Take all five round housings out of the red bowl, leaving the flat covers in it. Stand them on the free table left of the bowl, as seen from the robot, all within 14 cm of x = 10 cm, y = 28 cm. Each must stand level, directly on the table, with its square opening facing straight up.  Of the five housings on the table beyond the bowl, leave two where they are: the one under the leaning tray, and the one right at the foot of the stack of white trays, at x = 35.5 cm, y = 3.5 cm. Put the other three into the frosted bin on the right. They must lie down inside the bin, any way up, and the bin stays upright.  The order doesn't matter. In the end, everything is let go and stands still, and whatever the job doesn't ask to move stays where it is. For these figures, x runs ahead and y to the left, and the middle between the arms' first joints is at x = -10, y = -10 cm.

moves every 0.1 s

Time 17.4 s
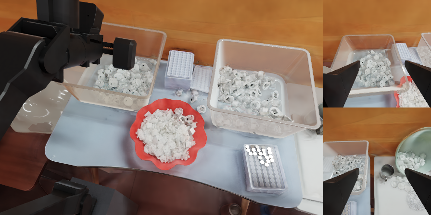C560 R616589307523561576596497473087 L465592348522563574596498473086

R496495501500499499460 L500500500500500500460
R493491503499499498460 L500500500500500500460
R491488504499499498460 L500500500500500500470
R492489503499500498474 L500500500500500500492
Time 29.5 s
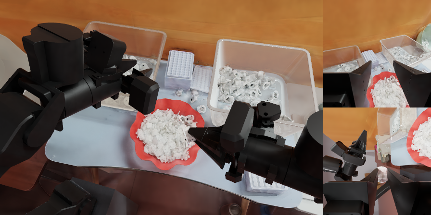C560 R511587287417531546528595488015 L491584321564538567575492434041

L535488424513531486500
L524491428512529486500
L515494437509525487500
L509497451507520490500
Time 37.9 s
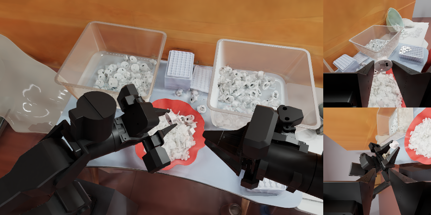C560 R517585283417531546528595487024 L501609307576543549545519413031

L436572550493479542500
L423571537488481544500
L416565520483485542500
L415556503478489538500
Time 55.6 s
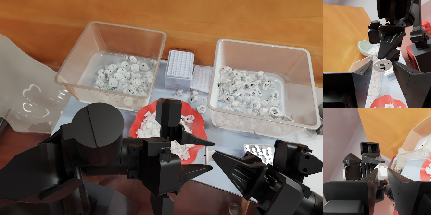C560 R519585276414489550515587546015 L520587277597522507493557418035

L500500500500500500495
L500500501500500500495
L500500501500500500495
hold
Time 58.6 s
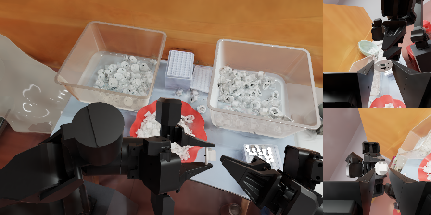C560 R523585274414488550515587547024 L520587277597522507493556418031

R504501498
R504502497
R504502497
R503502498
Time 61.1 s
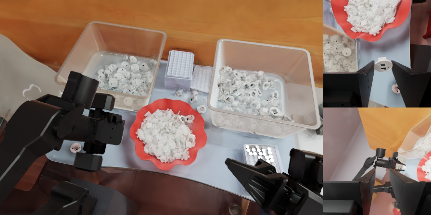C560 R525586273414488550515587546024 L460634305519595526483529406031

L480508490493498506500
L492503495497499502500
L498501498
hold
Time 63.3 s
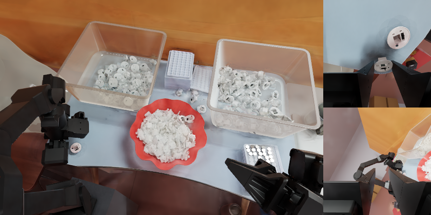C560 R525586273414488550515587546024 L417655305471595491519497402031

L501504500
L501504500
L500505500
L500504500
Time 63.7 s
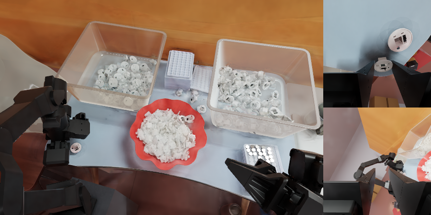C560 R525586273414488550515587546024 L417656306471595491519497402031

L500504500
L500505500
L500500500
L500500500
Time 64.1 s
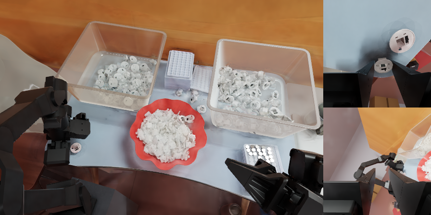C560 R525586273414488550515587546024 L417657306471595491519497402030

hold
hold
L500501500501500500511
L500501499500500500511
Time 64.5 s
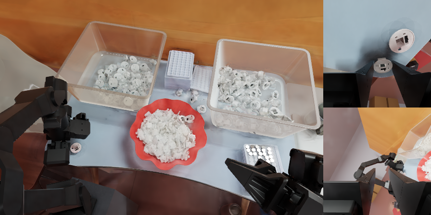C560 R525586273414488550515587546024 L417657305471595491519496402035

L500500499500500500508
hold
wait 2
L501489501
L502478501
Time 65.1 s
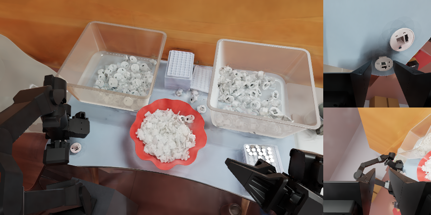C560 R525586273414488550515587546024 L417656306471595492519498402040

L514470501507497500500
L526468498512493499500
L531467498515491498500
L530467499515491498500
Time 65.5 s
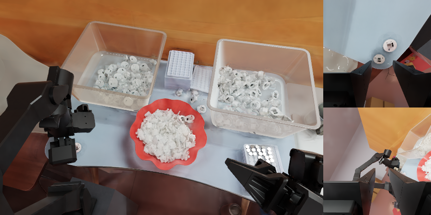C560 R525586273414488550515587546024 L426641306472596504528512405040

L531467498515491498500
L531466499516491498500
L530466498516491498500
L530466498516491498500
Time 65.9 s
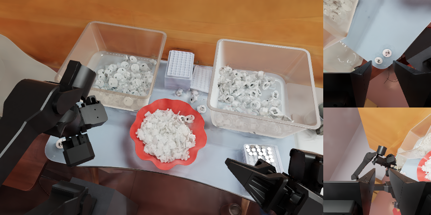C560 R525586273414488550515587546024 L439628305472594521539531413040

L518480499509495499500
L505493500503498500500
hold
hold
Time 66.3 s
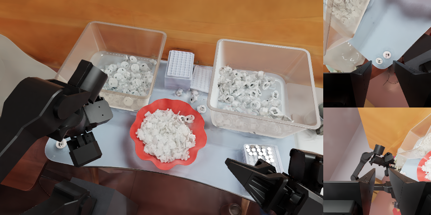C560 R525586273414488550515587546024 L442624305471592525542535416040

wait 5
R499501501499500499500
R497500504497501498500
R494502509495502497500
R492504514493503495500
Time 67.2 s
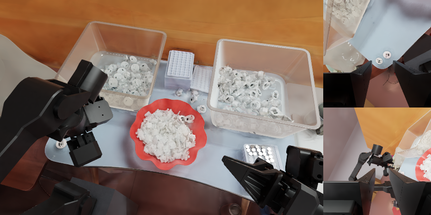C560 R524586274414492551518588543024 L442624305471592525542536416040

R490506518491504493500
R488507521490504492500
R486510523488505491500
R485514525487506489500
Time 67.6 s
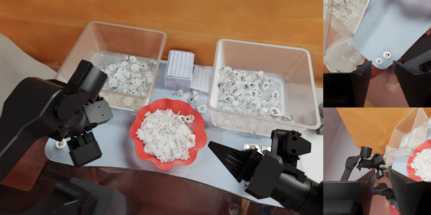C560 R519590283419512557532591527024 L442624305471592525542536416040

R485517527486506487500
R485519527485507485500
R486523526485507484500
R488527525485508483500
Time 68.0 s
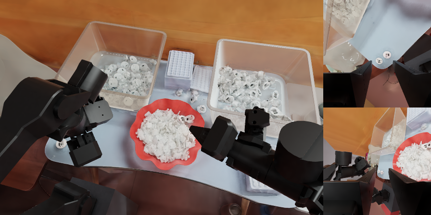C560 R513599294430540559552585504024 L442624305471592525542536416040

R490529524485508482500
R490530520485507480500
R493531519486507479500
R496532516487507479500
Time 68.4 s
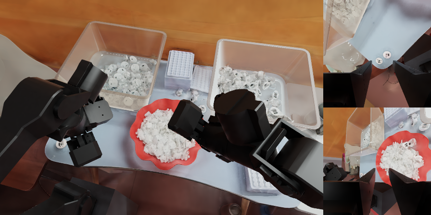C560 R510612302451569554573566483024 L442624305471592525542536416040

R499532513487507478500
R501531510488506478500
R503530507489505478500
R505528506490504478500
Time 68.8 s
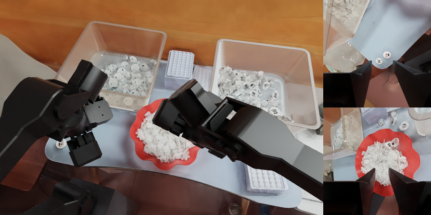C560 R511624306479588544587537468024 L442624305471592525542536416040

R506526504491504479500
R508524501492503479500
R509521500493502480500
R508517499494501482500
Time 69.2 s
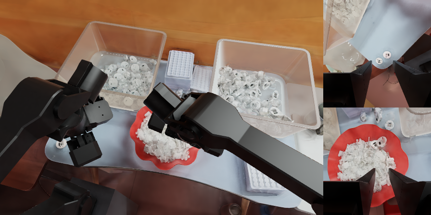C560 R514633306507594534592507462024 L442624305471592525542536416040

R508515499495501484500
R508513499495501486500
R507511498496500488500
R506507498497500490500
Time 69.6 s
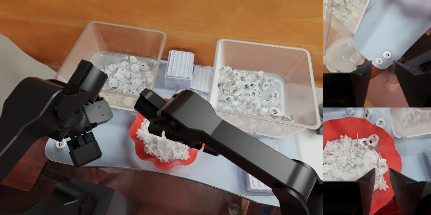C560 R517638306523593528592489462024 L442624305471592525542536416040

R504505499498500493500
R502503500499500496500
hold
hold
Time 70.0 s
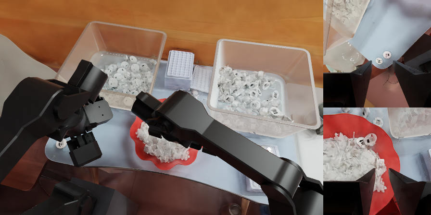C560 R518639305529592527591483462024 L442624305471592525542536416040

hold
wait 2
R500501501499498500494
R500502503498496499494
R499503503497494499500
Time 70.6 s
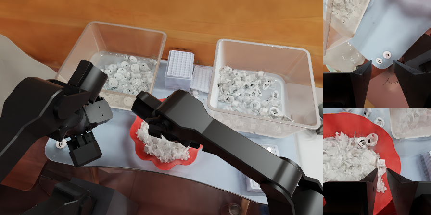C560 R518640306529592526592482465018 L442624305471592525542536416040

R499503504497494500500
R499503503498495500500
R499502504498495500495
R500503504498495499495
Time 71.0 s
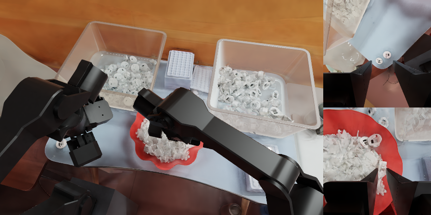C560 R517641307527593526594480472014 L442624305471592525542536416040

R499503504497494499500
R499503504497494500500
R500503503498495500500
R500502501499497500500
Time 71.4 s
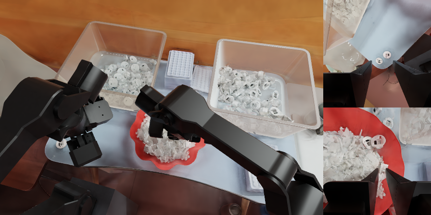C560 R517642309526594524596479480013 L442624305471592525542536416040

hold
hold
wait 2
R502506502
R503511504
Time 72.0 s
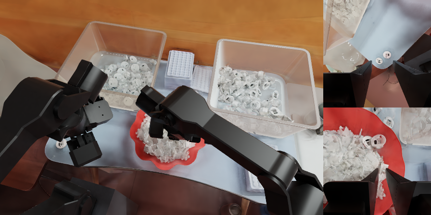C560 R518643309525594524596479480013 L442624305471592525542536416040

R503514504
R503512503
R501507501499500500495
R500501501500500500495
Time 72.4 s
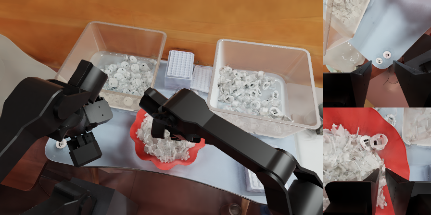C560 R519647310525594524596480480008 L442624305471592525542536416040

R500499501500500500495
R500501500500500500495
R500501500500500500495
hold
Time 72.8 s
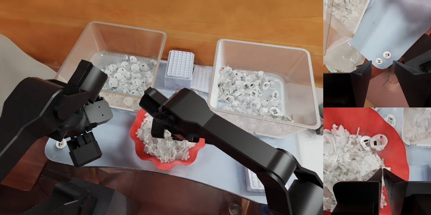C560 R519647310525594524596480480001 L442624305471592525542536416040

hold
hold
R500487500500500500507
R500475499
R501476495501497507500
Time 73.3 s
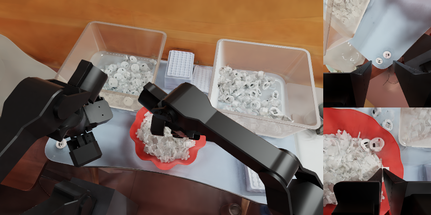C560 R519641310524594524596481480000 L442624305471592525542536416040

R502484491501494514500
R502489489500492517500
R502487490500492518500
R502486489501493517500
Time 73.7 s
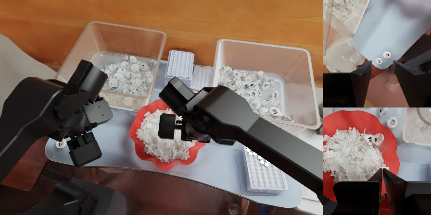C560 R520636306503597525599500489000 L442624305471592525542536416040

R502487489501493517500
R501487489501493517500
R502486489501493518500
R501492493500495511500
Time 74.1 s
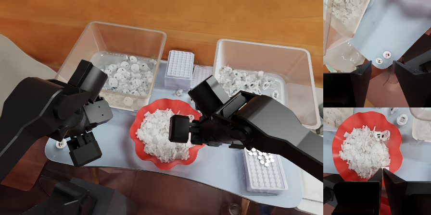C560 R520630302475593525596527498000 L442624305471592525542536416040

R500497497500498504500
hold
hold
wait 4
R490489499502498505500
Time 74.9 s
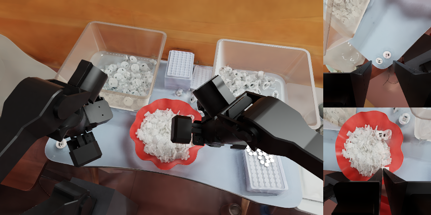C560 R520630301472593525596529500000 L442624305471592525542536416040

R466463492508492517500
R443429480513485530500
R436406466516480538500
R449405460515479535500
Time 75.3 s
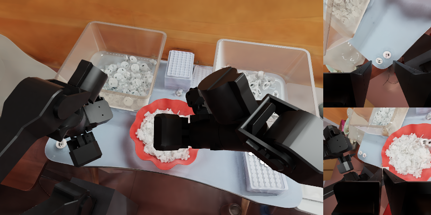C560 R501606295438573530579558522000 L442624305471592525542536416040

R470433467510485524500
R489471484504493510500
R498495497
hold
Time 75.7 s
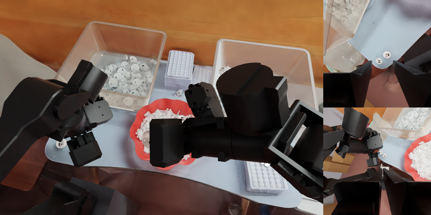C560 R494589286421555527561570536000 L442624305471592525542536416040

hold
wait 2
L510495503505502494500
L537479506516508480500
L568453503527517462500
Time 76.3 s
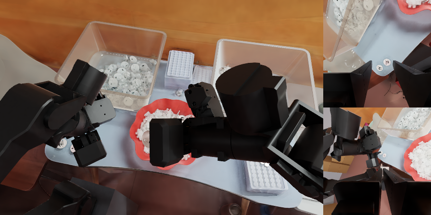C560 R494589287421555527561570536000 L451619307490591540542540419040

L584427487531526449500
L578411464528532445500
L556415449521532452500
L528441458513523468500
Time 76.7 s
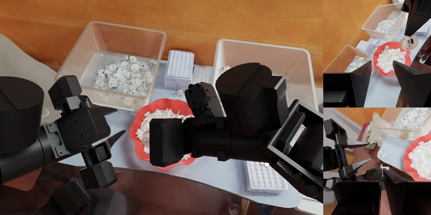C560 R494589287421555527561570536000 L478587293564554555539539417040

L509474480505510487500
L502495496501502498500
hold
hold
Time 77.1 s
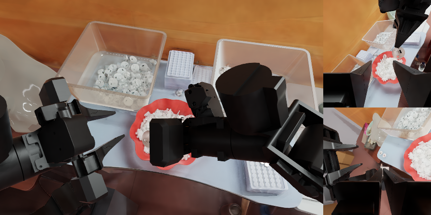C560 R494589287421555527561570536000 L479583290570548554537540416040

hold
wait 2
L503501498499501497500
L511505495497503489500
L519509490494506481500
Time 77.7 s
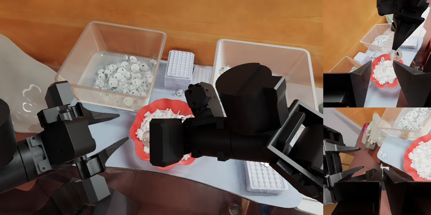C560 R494589287421555527561570536000 L482585289575542550539534414040

L523512487492508478500
L520512487493509480500
L513508490495506486500
L505503495498503494500
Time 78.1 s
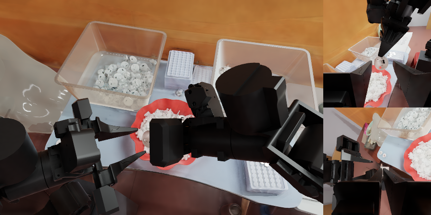C560 R494589287421555527561570536000 L489589284588527539536517408040

hold
hold
hold
hold
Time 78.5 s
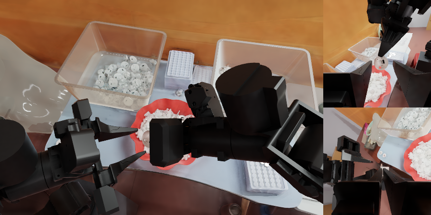C560 R494589287421555527561570536000 L489589284588527539536516408040

hold
hold
L502501501
L504503503
L505504503
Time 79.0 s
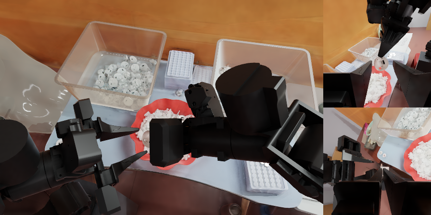C560 R494589287421555527561570536000 L489589285588526539535517408040

L504504503
L503503502
L503503503
L503502502
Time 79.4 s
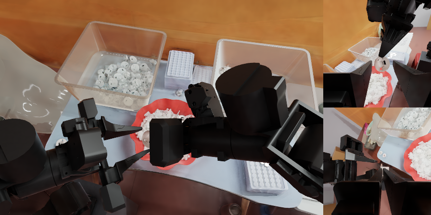C560 R494589287421555527561570536000 L491590286588526539536517408040

L503502502
L503503501
L504504502
L504503503
